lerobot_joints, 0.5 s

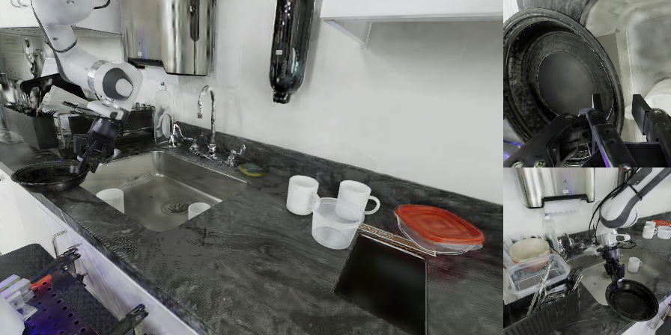R joints 24 23 12 -116 19 116 125, 360 356 31, -49 9 -87, 85 -19 -50, 32. Camera 16 -456 360, 80 48 -37, 54 -84 8
{"j1.pos": 24.1, "j2.pos": 22.8, "j3.pos": 12.2, "j4.pos": -116.2, "j5.pos": 18.8, "j6.pos": 116.4, "j7.pos": 124.9, "grip.pos": 37}

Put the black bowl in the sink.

{"j1.pos": 25.1, "j2.pos": 22.3, "j3.pos": 11.6, "j4.pos": -117.5, "j5.pos": 18.6, "j6.pos": 118.2, "j7.pos": 124.0, "grip.pos": 37}
